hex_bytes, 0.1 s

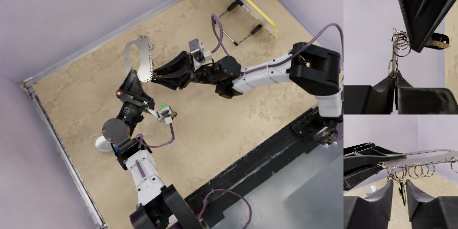R -47 589 269, -93 -37 -4, -10 14 99, 22. L -106 568 264, 37 -5 93, 7 100 3, 2. Camera 809, 0 97 24, 100 0 0

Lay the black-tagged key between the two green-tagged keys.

7F5801801800800800C0D800800800800800800FFF
